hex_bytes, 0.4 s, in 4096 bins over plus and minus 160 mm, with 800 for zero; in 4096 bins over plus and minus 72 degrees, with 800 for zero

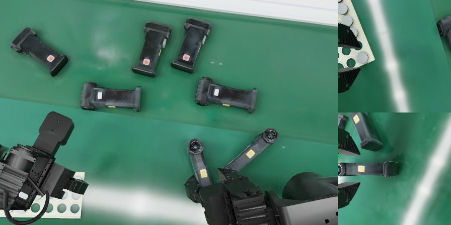R 84 706 53, -9 94 34, -97 0 -26, 51. L -226 754 50, 0 100 0, 91 0 -41, 36. Camera 810, 0 96 27, 100 0 0

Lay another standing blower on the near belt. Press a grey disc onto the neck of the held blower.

7FF8097FF7FC7FA7FD886800800800800800800A8A
